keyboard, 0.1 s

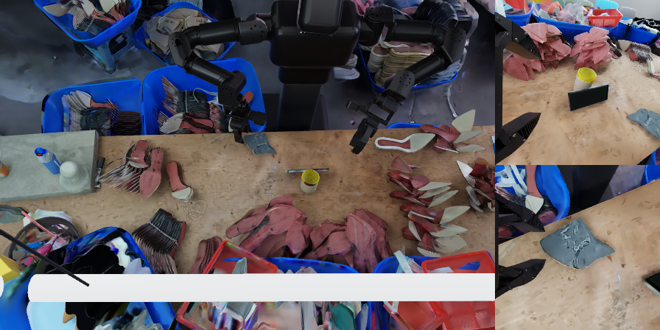R -14 1632 982, 13 99 -5, -35 0 -94, 53. L 427 1503 829, -46 70 -55, 15 67 73, 94. Camera 1668, 0 89 46, 100 0 0

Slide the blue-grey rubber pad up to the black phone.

R> d1 f9 s1 L> x1
